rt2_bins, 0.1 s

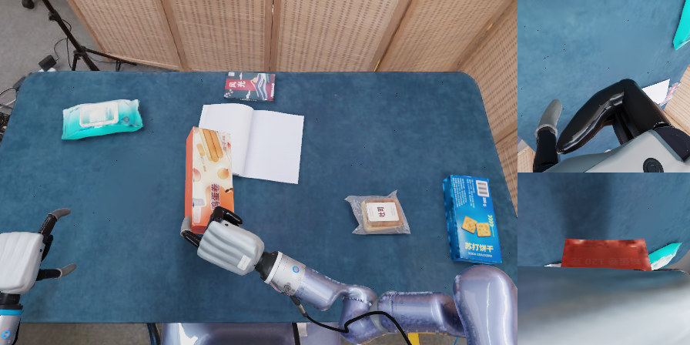R 378 73 184, 45 42 -79, -5 90 44, 81, tips -32 77 132, -45 145 146, -40 75 88, -58 70 83, -71 71 70. L 344 375 146, 46 -42 -78, 87 2 50, 105, tips 6 67 140, 16 161 144, 25 77 92, 37 78 76, 51 81 63. Camera 222 -16 833, 38 0 -93, 1 -100 1

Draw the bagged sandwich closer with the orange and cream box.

0 125 137 120 120 124 137 165 128 128 128 128 128 128 128 128 128 128 128 128 128 128 128 128 128 128 128 128 128 0 128 128 128 128 128 128 128 128 128 128 128 128 128 128 128
